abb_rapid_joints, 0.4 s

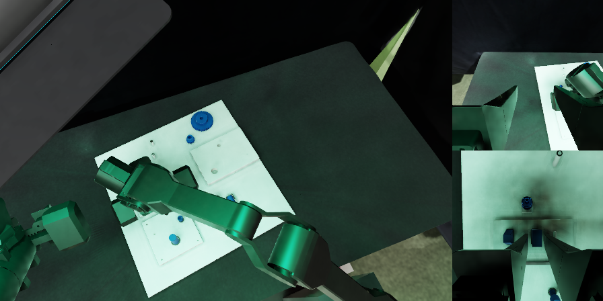R joints 42 136 113 -51 11 34, 410 78 29, 33 4 -94, 11 -99 0, 21. L joints -1 71 74 -45 -1 -1, 353 243 282, 75 -1 -66, 0 -100 1, 50. Camera 131 -8 757, 41 -14 -90, -36 -93 -2
T_ROB_R: MoveAbsJ [42.3,136.1,112.9,-50.9,11.2,34.1], vmax, fine, tool0;
T_ROB_R: g_MoveTo 20.9;
T_ROB_L: MoveAbsJ [-1.1,70.7,74.2,-44.7,-0.5,-1.2], vmax, fine, tool0;
T_ROB_L: g_MoveTo 50.3;

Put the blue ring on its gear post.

T_ROB_R: MoveAbsJ [42.3,135.4,112.5,-50.6,11.0,34.1], vmax, fine, tool0;
T_ROB_R: g_MoveTo 21.2;
T_ROB_L: g_MoveTo 50.1;
